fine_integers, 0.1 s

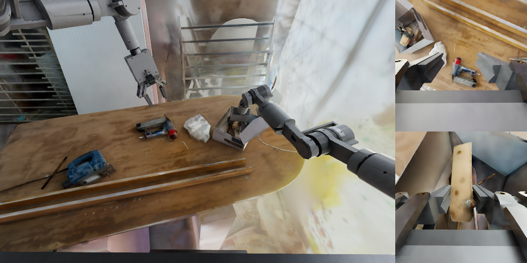R 867 -227 72, 49 -8 -87, -15 -99 0, 36. L 725 179 344, -5 -22 -97, -58 80 -15, 61. Base. Camera 105 -1 789, 70 1 -72, 1 -100 0
86721,-22718,7158,29866,-2231,8004,3584,72521,17862,34410,9114,-28700,3005,6052,0,0,0

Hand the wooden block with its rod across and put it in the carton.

86680,-22594,6618,29877,-2201,8016,0,72535,17858,34418,9111,-28706,3003,6140,0,0,5
